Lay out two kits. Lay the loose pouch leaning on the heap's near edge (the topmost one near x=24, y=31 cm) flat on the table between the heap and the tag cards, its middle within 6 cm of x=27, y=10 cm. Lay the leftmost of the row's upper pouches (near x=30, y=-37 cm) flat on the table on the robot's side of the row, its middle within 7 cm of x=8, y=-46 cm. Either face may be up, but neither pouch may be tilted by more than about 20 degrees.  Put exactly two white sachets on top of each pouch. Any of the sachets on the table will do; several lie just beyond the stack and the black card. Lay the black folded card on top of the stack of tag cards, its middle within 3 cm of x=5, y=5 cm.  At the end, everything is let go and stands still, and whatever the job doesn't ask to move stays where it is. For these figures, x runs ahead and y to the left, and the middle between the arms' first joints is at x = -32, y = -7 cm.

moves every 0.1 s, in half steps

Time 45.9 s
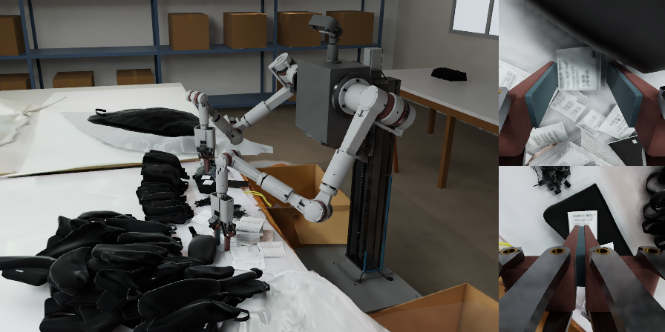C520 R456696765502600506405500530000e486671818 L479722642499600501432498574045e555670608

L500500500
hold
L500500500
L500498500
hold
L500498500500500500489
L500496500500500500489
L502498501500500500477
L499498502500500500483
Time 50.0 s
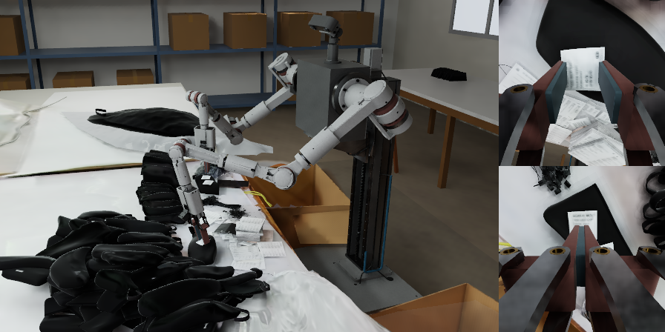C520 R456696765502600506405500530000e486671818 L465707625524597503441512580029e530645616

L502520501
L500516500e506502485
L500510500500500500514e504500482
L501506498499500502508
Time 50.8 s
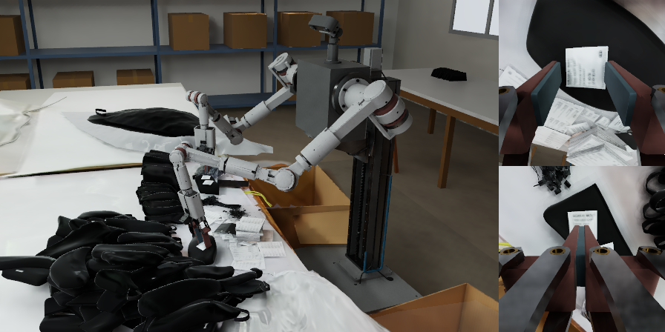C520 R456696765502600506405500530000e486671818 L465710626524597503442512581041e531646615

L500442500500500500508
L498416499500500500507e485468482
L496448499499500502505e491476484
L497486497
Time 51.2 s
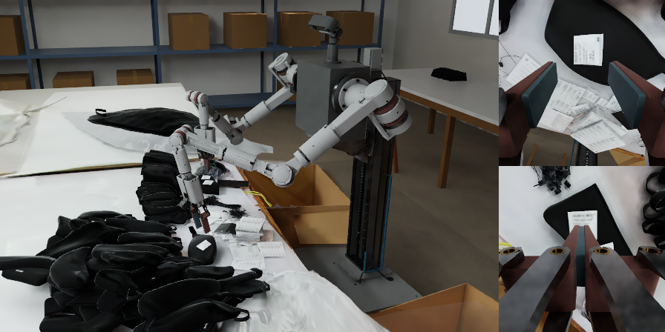C520 R456696765502600506405500530000e486671818 L465697626523597502442512581048e529641613

hold
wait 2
L494502511501506503500e499500502
L481508540501522509500e497502508
L469516578501544515500e496504516
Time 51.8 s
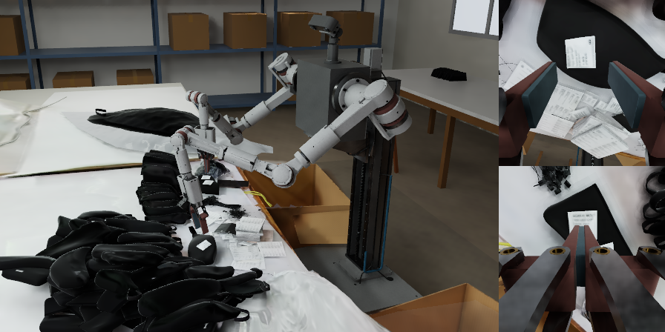C520 R456696765502600506405500530000e486671818 L462699631519598500451510587048e529642613

L468524610503560520500e496504522
L477528638505570521500e495506526
L493530647505574517500e494504528
L507530641503568514500e494504528
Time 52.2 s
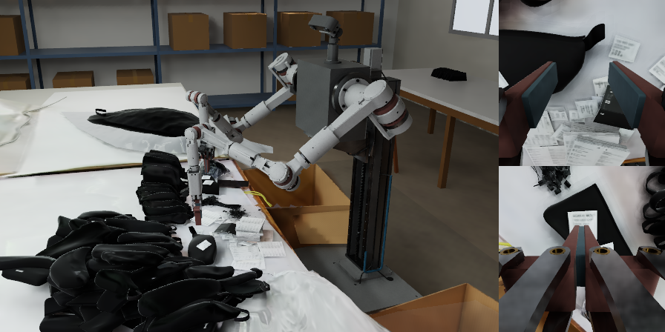C520 R456696765502600506405500530000e486671818 L458704657505600498495503600048e528643618

L515526616505554510500e498506523
L514516571504532506500e500504513
L507506526501510503500e500502504
L500500504
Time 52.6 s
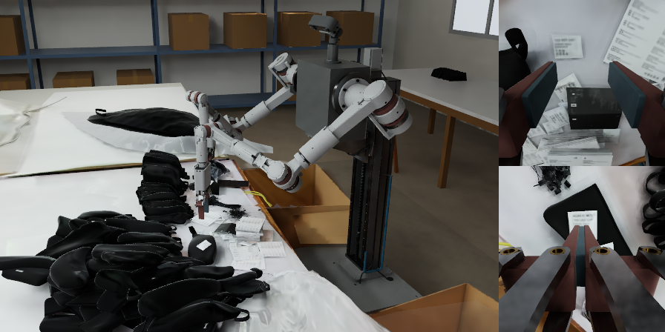C520 R456696765502600506405500530000e486671818 L460707675499600501522499598048e528643622

hold
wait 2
L495510496
L489520494
L488522493e507520522
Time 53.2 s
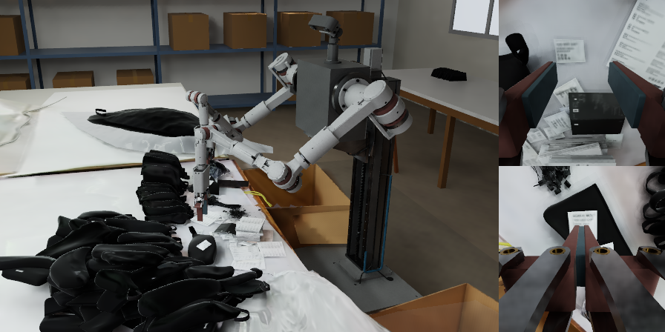C520 R456696765502600506405500530000e486671818 L458709674499600500522500598048e528644622

L488522491e509524527
L489524496501496498500
L489524494
L488522493
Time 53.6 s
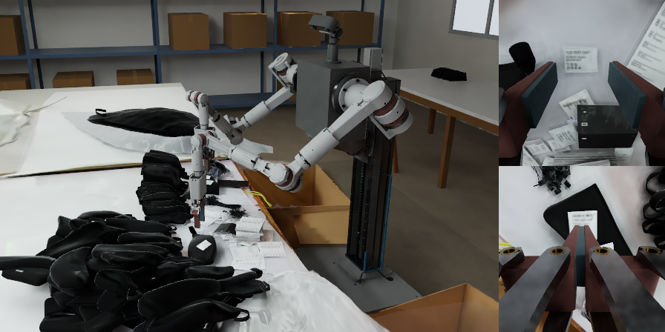C520 R456696765502600506405500530000e486671818 L456715672500600500520500598048e529647625

L488522493
L488522491500498500500e505510515
L493522495e509516516
L499524502
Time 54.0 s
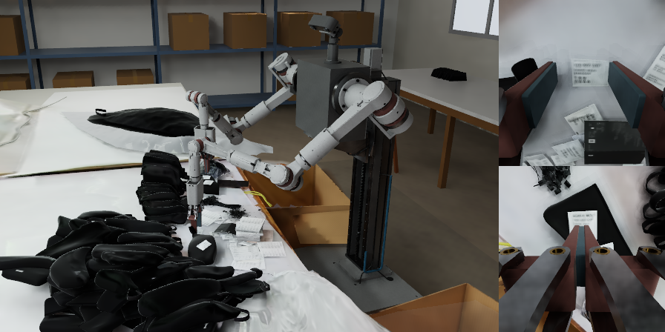C520 R456696765502600506405500530000e486671818 L454720670499600500519500598048e529648628

L501520503
L502516501
L500510500500500500496
L500506500
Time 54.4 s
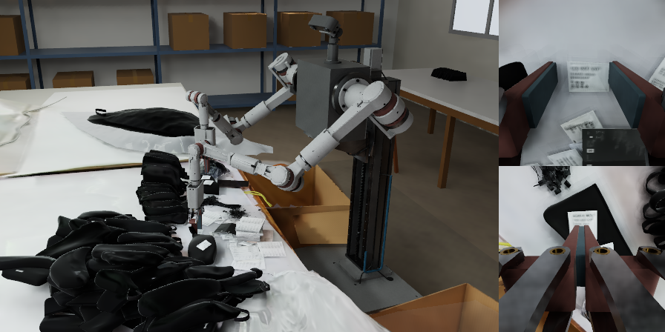C520 R456696765502600506405500530000e486671818 L454722670500600500519500598047e530649628

L500500500500500500487
L500496500500500500488
L500496500500500500477
L500498500500500500483
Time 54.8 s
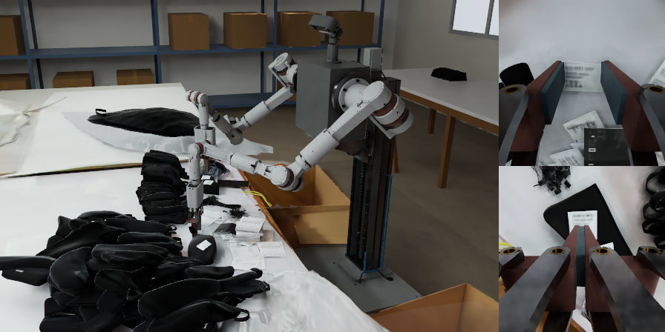C520 R456696765502600506405500530000e486671818 L453722670499600499519501598034e530649628

L500500500500500500486e504506506
L499500502500500500486e504508508
L499486502500500500486
L500472500
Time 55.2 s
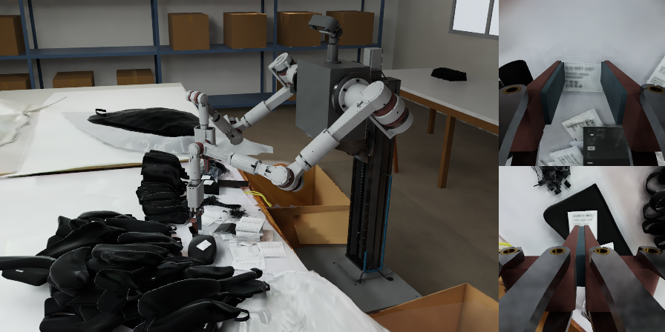C520 R456696765502600506405500530000e486671818 L454721670500600499519501598034e530649629

L500450500
L498432499
L496428499
L496430499
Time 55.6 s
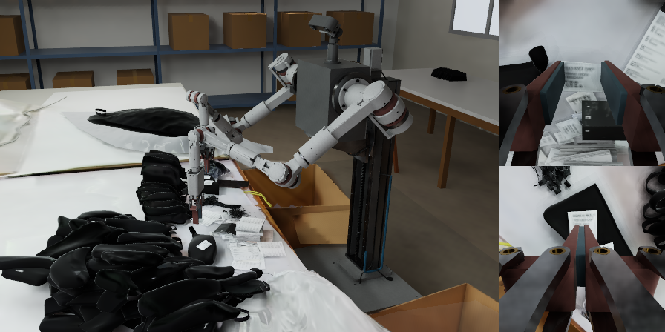C520 R456696765502600506405500530000e486671818 L455708670500600499519501598034e528646628

L496460500
L497488501
hold
hold
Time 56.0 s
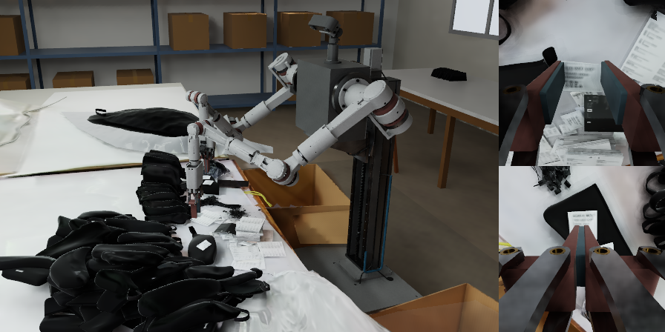C520 R456696765502600506405500530000e486671818 L454703670499600499519501598034e527643626

hold
L514506426499482487490e501494475
L552504306498446459490e501476423
L563492295500440455490e501468417
L526488405501472481490e500482460
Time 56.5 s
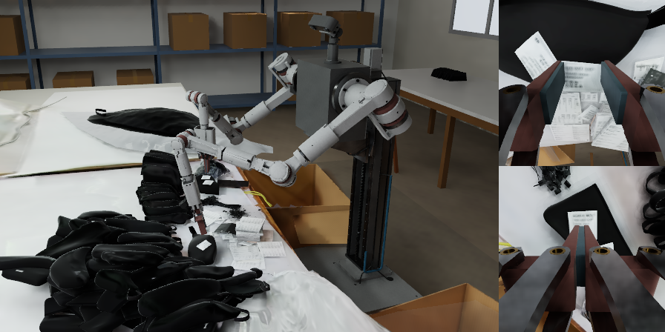C520 R456696765502600506405500530000e486671818 L464704639523597502489501599034e527640615

L502494484
hold
hold
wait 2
L496512500
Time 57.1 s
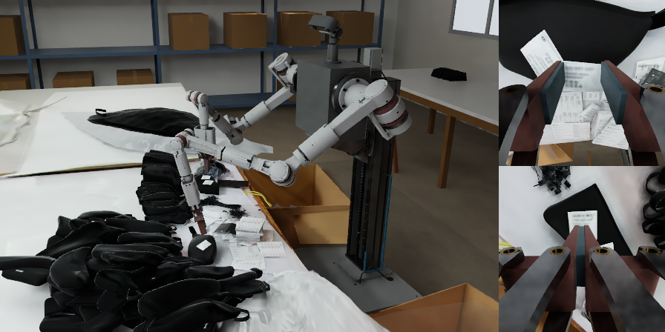C520 R456696765502600506405500530000e486671818 L463704639523597503488500599034e527640615

L494524500
L494526500
L494526500
L498518499
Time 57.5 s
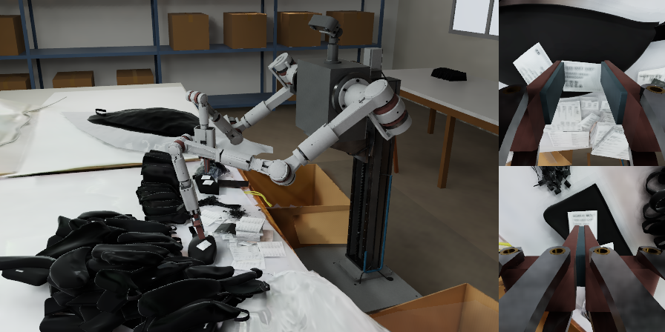C520 R456696765502600506405500530000e486671818 L462708639523597503487500599034e527640616

L500514500
L500514500e499492491
L500512500500500500514e498492489
L500506494498500499508
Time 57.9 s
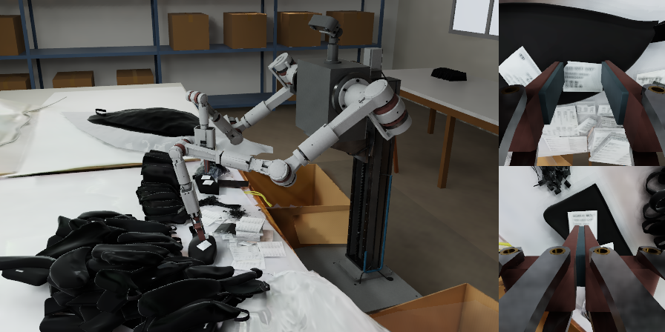C520 R456696765502600506405500530000e486671818 L462712641524597504489499599038e527639616

L503504499500500500512
L502504501500500500506
L501490498500500500506
L500472500
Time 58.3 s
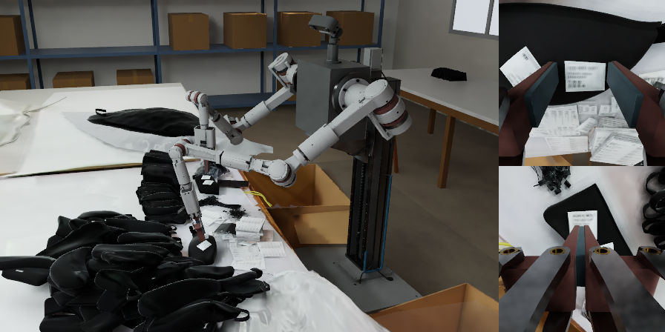C520 R456696765502600506405500530000e486671818 L462711640524597503489500599046e527639615

L500442500500500500460
L498416499500500500460e487462484
L496448499500500500464e490472488
L497488497497500501484
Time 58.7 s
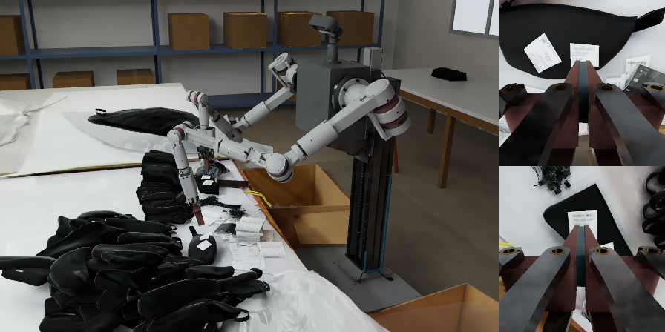C520 R456696765502600506405500530000e486671818 L462698640523597503489500599000e525634613

hold
hold
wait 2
R500502489499494502500e498498495
R500506453497476503500e491496484
